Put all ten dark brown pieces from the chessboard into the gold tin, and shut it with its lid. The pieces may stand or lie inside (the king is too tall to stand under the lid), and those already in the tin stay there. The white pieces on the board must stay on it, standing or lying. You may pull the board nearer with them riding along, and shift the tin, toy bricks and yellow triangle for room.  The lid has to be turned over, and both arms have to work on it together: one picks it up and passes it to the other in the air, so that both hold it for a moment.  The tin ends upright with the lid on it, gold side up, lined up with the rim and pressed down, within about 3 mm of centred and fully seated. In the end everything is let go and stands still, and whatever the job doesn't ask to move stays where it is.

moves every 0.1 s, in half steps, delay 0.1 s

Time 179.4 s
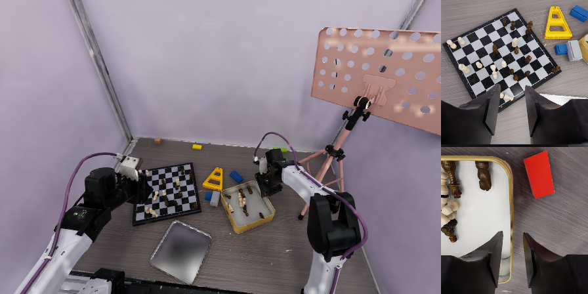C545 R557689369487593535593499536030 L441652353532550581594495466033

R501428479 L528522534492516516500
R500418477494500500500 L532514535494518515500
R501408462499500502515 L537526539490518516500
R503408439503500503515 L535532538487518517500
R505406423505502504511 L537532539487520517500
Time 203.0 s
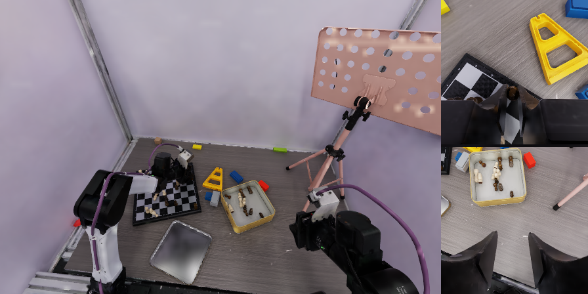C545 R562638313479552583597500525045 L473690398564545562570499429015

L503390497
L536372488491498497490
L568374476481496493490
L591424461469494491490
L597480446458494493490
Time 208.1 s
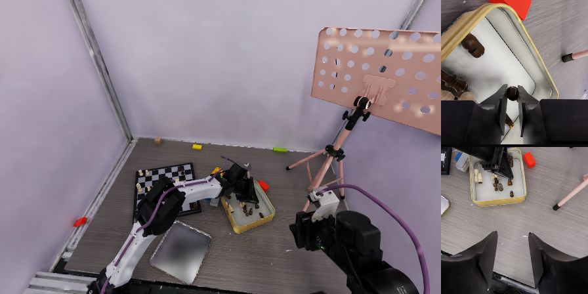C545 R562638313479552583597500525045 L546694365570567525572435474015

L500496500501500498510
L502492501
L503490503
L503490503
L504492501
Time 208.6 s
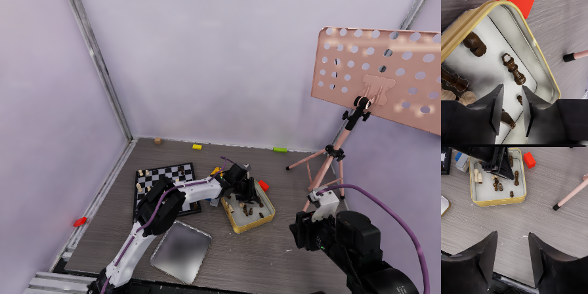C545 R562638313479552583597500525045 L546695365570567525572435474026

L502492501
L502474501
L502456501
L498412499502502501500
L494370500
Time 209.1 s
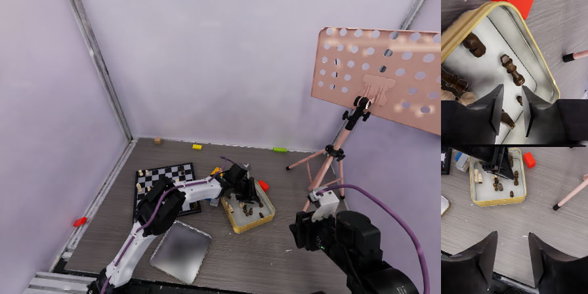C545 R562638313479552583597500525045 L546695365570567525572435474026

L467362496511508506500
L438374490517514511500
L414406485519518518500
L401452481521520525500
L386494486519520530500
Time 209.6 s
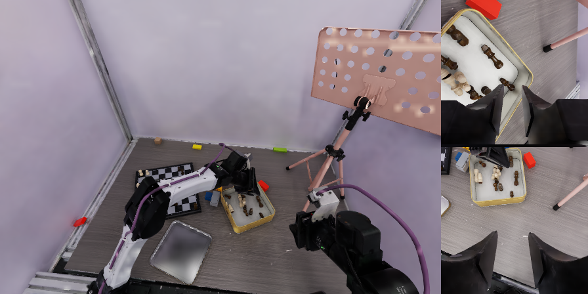C545 R562638313479552583597500525045 L542675363570567526571439466026

L379518488518520532500
L378516489520522533500
L382504491525524530500
L386494492528524527500
L386492492528524527500
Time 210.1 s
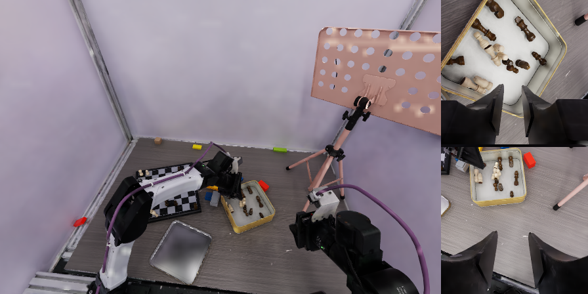C545 R562638313479552583597500525045 L523678360562575524574454452026

L383496493528522527500
L384500496528522529500
L383504493527522531500
L383504493527522531500
L385506494525522530500
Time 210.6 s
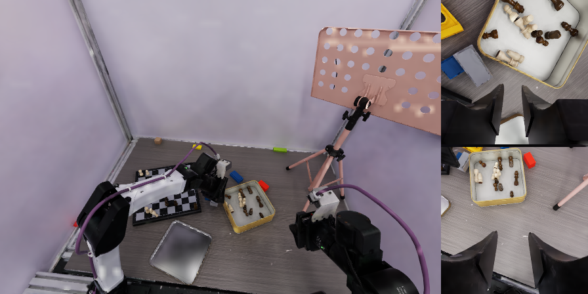C545 R562638313479552583597500525045 L507678358556578527572469438026

L411502497519516524500
L420502498517514523500
L429504497515514523500
L426508492513514522500
L429504495512510519500
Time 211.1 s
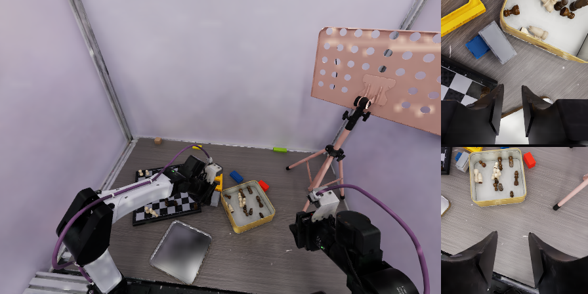C545 R562638313479552583597500525045 L493679356550581530567486427026

L437500496511508517500
L448500498509506516500
L452500497507506515500
L455502496505506515500
L455504496503504514500
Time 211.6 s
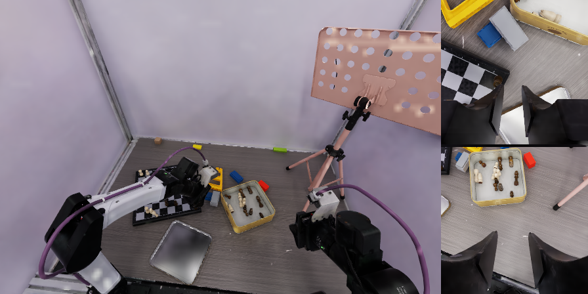C545 R562638313479552583597500525045 L487679356548582533564494423026

L453504494504504512500
L455502494504504512500
L462502494502502511500
L470498500503500510500
L475500499501500509500
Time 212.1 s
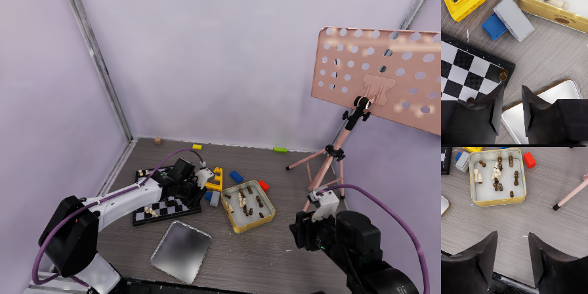C545 R562638313479552583597500525045 L483680355546582533562497421026

L475500497499498508500
L475500497499498508500
L475500497499498508500
L478500496500498506500
L484498496
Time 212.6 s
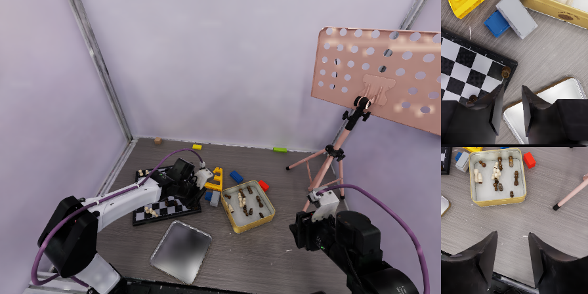C545 R562638313479552583597500525045 L482680355545583534562499421026

L492500497
L496502499
L500504500
hold
hold
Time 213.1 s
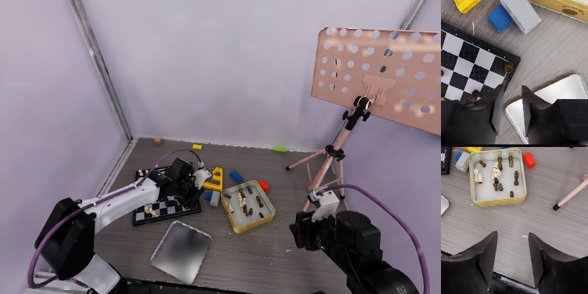C545 R562638313479552583597500525045 L480679355543584534562500422026

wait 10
L501512504
L501522509
L503538516
L503548520
L506542519
L508534518
L513524516504504495500
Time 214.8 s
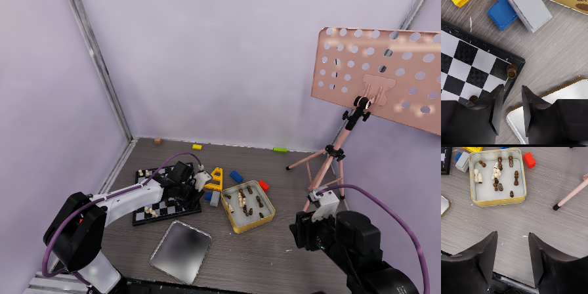C545 R562638313479552583597500525045 L479687356541585533563499423026

L515518516504504495500
L513520511503504497500
L512518509
L512518507
L512518507
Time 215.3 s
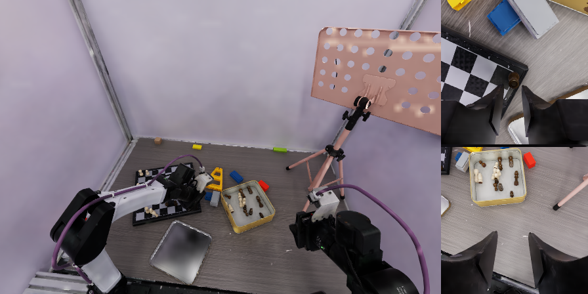C545 R562638313479552583597500525045 L480691358541585534563500423026

L512516507
L509512503
L509504503
L508502501
L508500501
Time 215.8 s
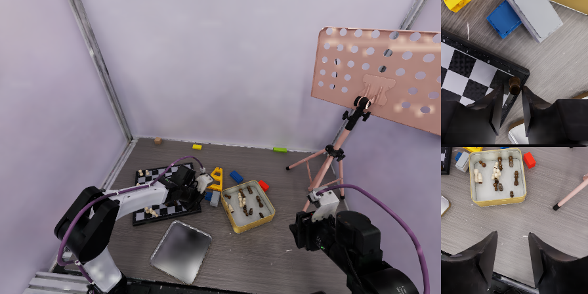C545 R562638313479552583597500525045 L480693359542584534563500423026

L508502501
L507502498
L505502498
L503502497
L503500497
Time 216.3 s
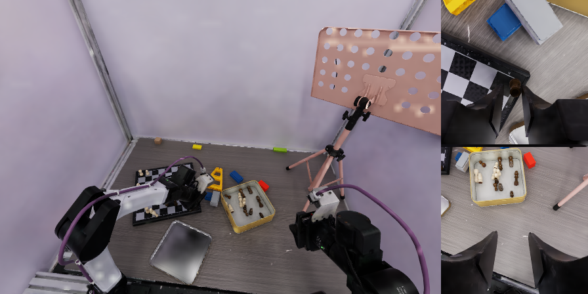C545 R562638313479552583597500525045 L481693359542584534563500422026

hold
hold
hold
L498500499500500500481
L500500500500500500481
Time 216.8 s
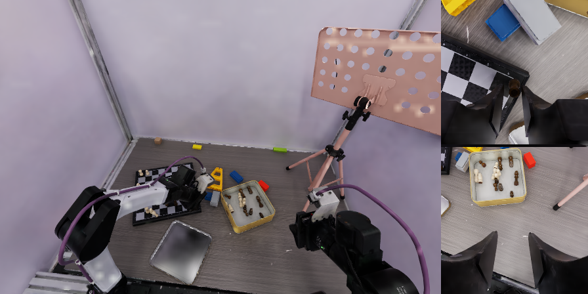C545 R562638313479552583597500525045 L481693359543584534562500422023

L500500500500500500486
L500500500500500500495
L500500500500500500495
L500500500500500500495
L500480500
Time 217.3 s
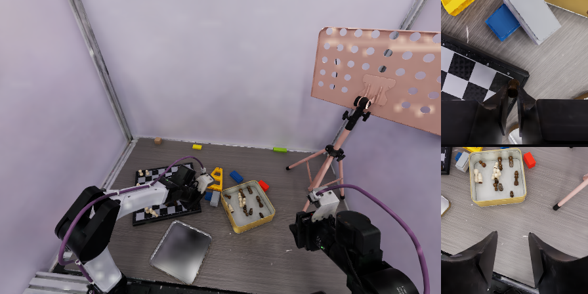C545 R562638313479552583597500525045 L481693359543584534562500422012

L500460500
L506418500
L516374502
L544372508504500495490
L567390503506500496490
L577426492501500496490
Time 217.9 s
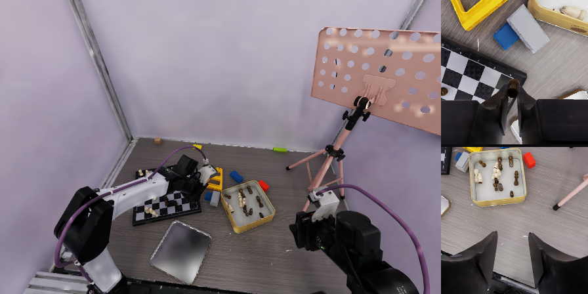C545 R562638313479552583597500525045 L485681362545583535561500421012

L554460488
L554482498497494503490
L556496504496492505490
L578492509499494502490
L569488508502494501490
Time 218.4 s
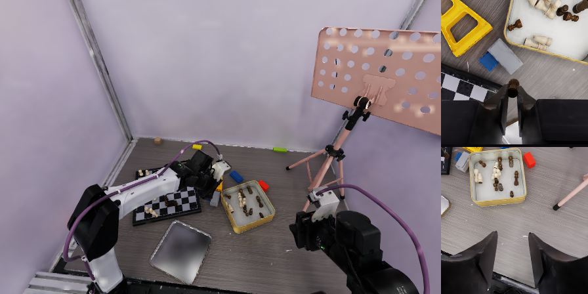C545 R562638313479552583597500525045 L499675361547582533558499419012

L569484510503492499490
L570482513504492499490
L584480516505492498490
L569484510503494499490
L567486508503492499490
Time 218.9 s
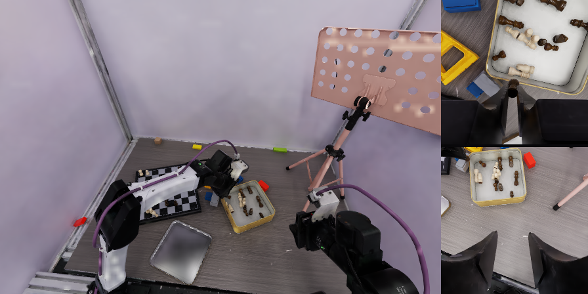C545 R562638313479552583597500525045 L514675363549581533557500418012

L567484510502492501490
L582482513504492499490
L569484508503494499490
L563504504502494501490
L558518504502492501490
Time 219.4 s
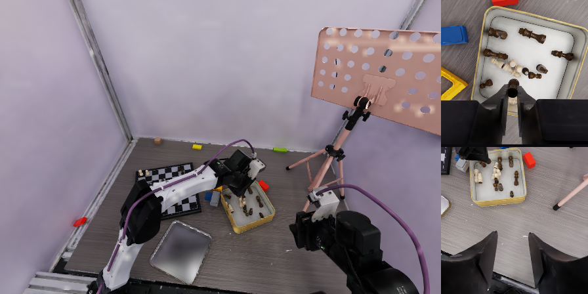C545 R562638313479552583597500525045 L531675364551579533555499417012

L569526510503492499490
L553518507502494501490
L533528504503494499490
L511528504503492499490
L503528510505492498490
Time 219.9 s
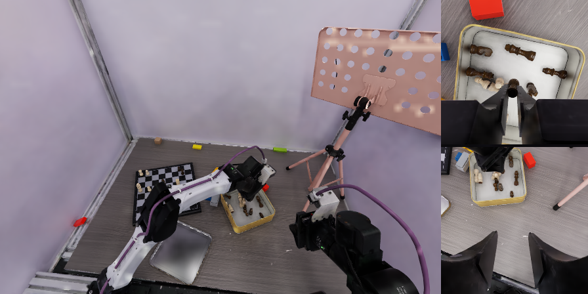C545 R562638313479552583597500525045 L540683364551580532554499416012

L505532510505492498490
L509524512506492496490
L510518512506492496490
L509516512506492496490
L505516508505492498490
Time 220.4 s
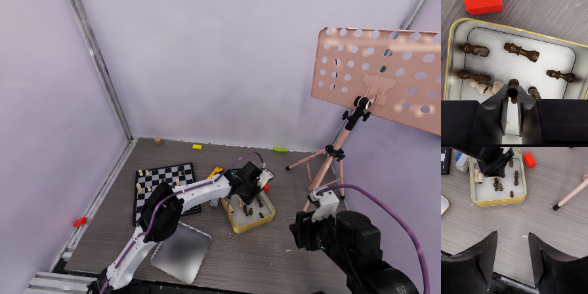C545 R562638313479552583597500525045 L540690364551580532555499416012

L504516508504492499490
L504516508503492499490
L505516508503494499490
L504516506503494499490
L502512505503494499490
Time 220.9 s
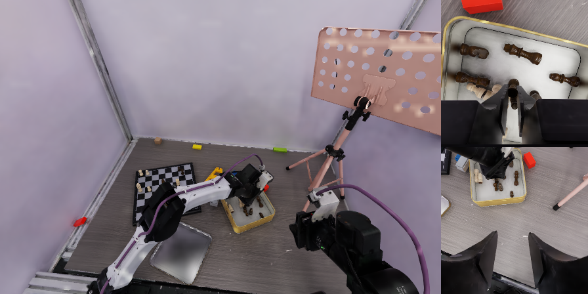C545 R562638313479552583597500525045 L541693364551580533555499417012

L502506507504494499490
L504500508504492499490
L504496508504492499490
L504498508503494499490
L502498505503494499490
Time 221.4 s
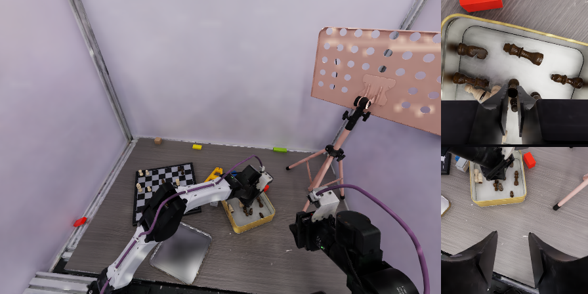C545 R562638313479552583597500525045 L541694364551580533555499417012

L502496505503494499490
L503496503
L504496501
hold
hold
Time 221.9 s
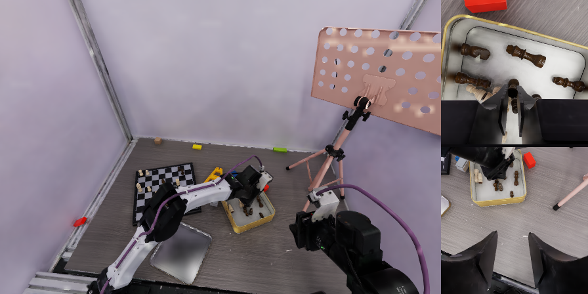C545 R562638313479552583597500525045 L541694365550579535558500418012

hold
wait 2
L501496503501500498514
L501496503501500498511
L501496503501500498510
hold
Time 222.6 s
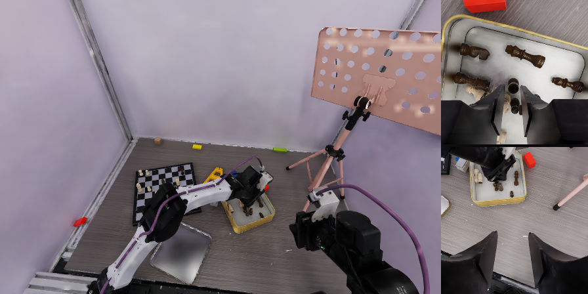C545 R562638313479552583597500525045 L541694365550579535558500418023

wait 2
L500480500
L498462499
L497424501
L494388500
L457380512499494504506
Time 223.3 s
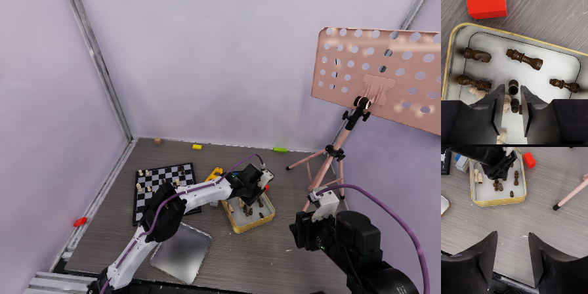C545 R562638313479552583597500525045 L542690366551578536558500418023

L418390521496488505506
L387432524492486510505
L373450532493482508500
L372466536495482507500
L408480519496488505500
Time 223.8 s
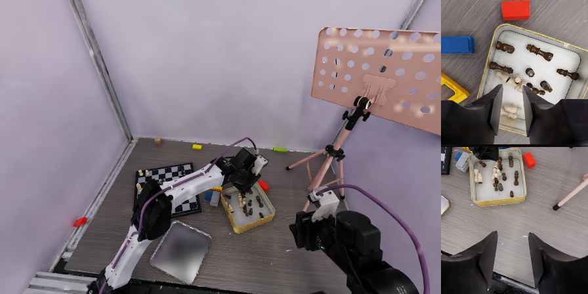C545 R562638313479552583597500525045 L534677370549578539562500422029

L418482515497490503500
L422478516497492501500
L406478523500490500500
L423468523501492498500
L421464524503492497500
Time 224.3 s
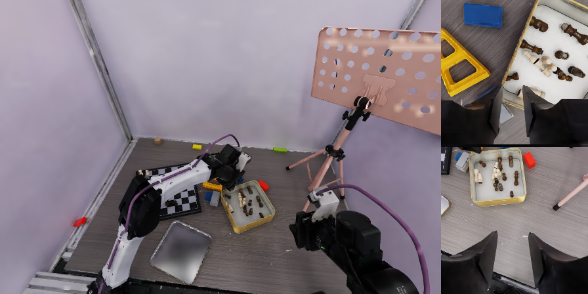C545 R562638313479552583597500525045 L516679376540582540571500429029

L424464521504492495500
L411474516503492497500
L427472514503494497500
L424470517503494497500
L424472515503494497500
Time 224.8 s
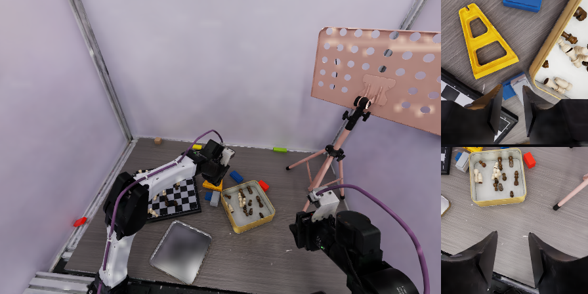C545 R562638313479552583597500525045 L503679380536583542576500435029

L409478509503494499500
L425478507503496497500
L423476508503494497500
L426476505503496497500
L412480502503494497500
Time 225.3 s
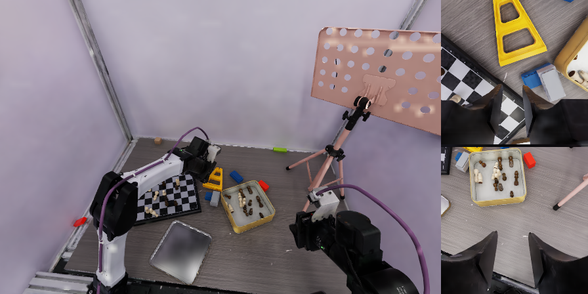C545 R562638313479552583597500525045 L489679383533583545581500441029

L427480501
L423480500503496497500
L426480498503498497500
L412486496503496499500
L427484495
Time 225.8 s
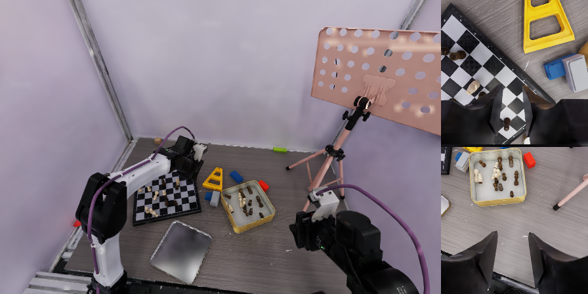C545 R562638313479552583597500525045 L474679385529584546585500447029

L425482496503496499500
L426484492503498497500
L414488490501496498500
L427488490
L436484494503498499500
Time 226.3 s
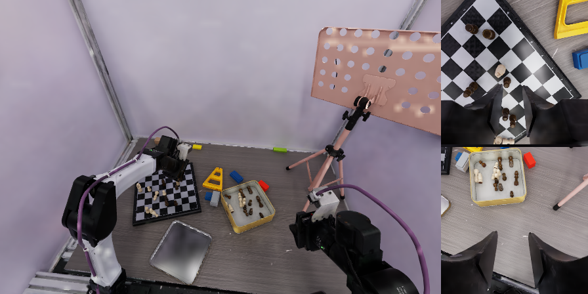C545 R562638313479552583597500525045 L459680386525584548589500454029

L449488488503500499500
L448490485
L447488487503500499500
L457486490503500497500
L470486489
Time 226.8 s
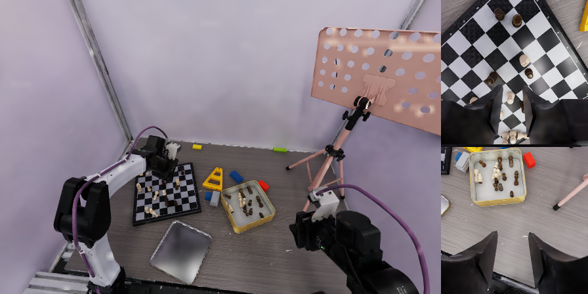C545 R562638313479552583597500525045 L449680386522584549591500458029

L476486489
L479486488503504499500
L477486487
L477486487501502498500
L475486487
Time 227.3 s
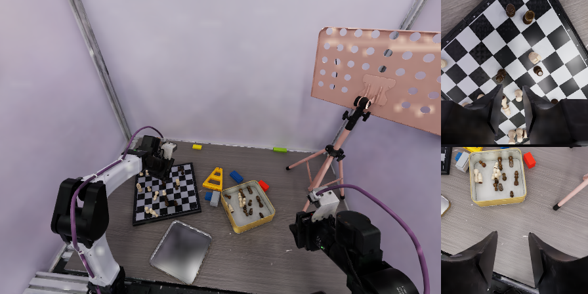C545 R562638313479552583597500525045 L445680386522584549591500459029

L480486486
L488486487
L493486485
L495486483
L495486483
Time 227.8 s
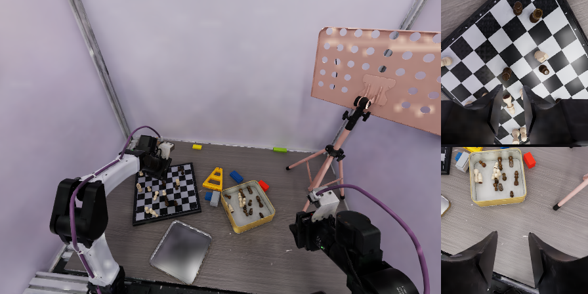C545 R562638313479552583597500525045 L443680387522584549591500459029

L495486483
L495488485
L497494486
L498504489
L499510491
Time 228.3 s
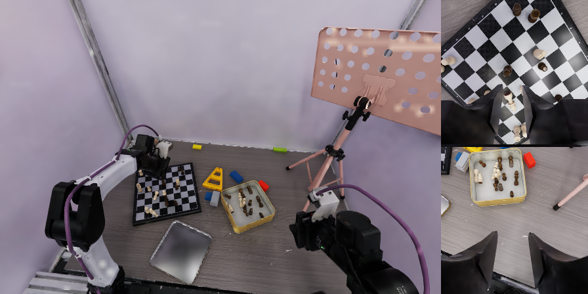C545 R562638313479552583597500525045 L442677386524583551591500458029

L500510494
L501506498
L500504500
L499504502
L499504502
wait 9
L496512505
L491522507
L486538514
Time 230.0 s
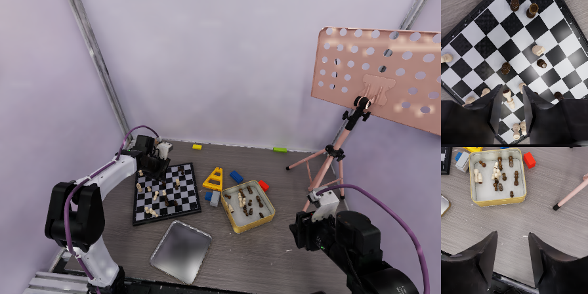C545 R562638313479552583597500525045 L442679384524584549590499457029

L485548518
L490542522
L498534523506502500500
L504524523509504499500
L507520522509504499500
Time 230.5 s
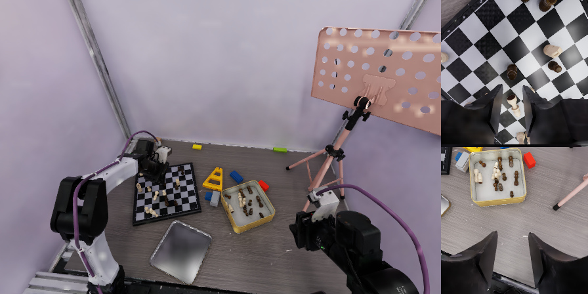C545 R562638313479552583597500525045 L439687386522585547591499459029

L508520520507504498500
L508518518506504500500
L507518515504504499500
L508516514504504499500
L508516514
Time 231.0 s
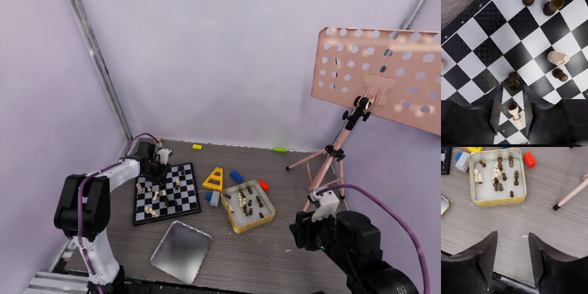C545 R562638313479552583597500525045 L440691387522585548591499459029

L509512510504504499500
L507506509504504499500
L508502507
L508500507504504499500
L508500507
